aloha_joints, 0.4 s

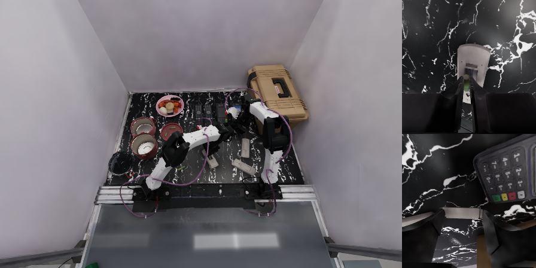R joints 9 118 90 -54 -11 -53, 396 -241 34, 9 18 -98, 89 -46 0, 61. L joints -58 129 108 -80 -17 -87, 218 -11 40, 14 31 -94, 49 -85 -20, 10. Camera -179 32 952, 50 0 -86, -1 -100 0
[-1.006, 2.258, 1.879, -1.398, -0.292, -1.518, 0.10, 0.158, 2.062, 1.572, -0.950, -0.186, -0.917, 0.66]

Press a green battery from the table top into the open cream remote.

[-1.006, 2.270, 1.880, -1.401, -0.292, -1.518, 0.00, 0.158, 2.062, 1.572, -0.950, -0.186, -0.917, 0.60]
